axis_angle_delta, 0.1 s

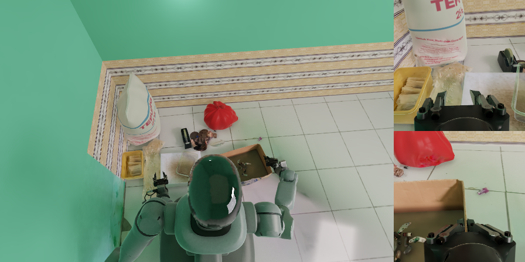R 511 -427 104, 71 28 -64, 33 -94 -5, 4. L 322 320 222, 79 29 -54, 29 -95 -9, 44. Camera -90 34 1624, 46 3 -89, 4 -100 -1

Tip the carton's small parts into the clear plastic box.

right rotation: -0.95 0.15 0.28 0.1; gripper: 0.0
left position: -0.4 1.4 -0.1; rotation: -0.17 -0.05 0.98 1.2; gripper: 4.5
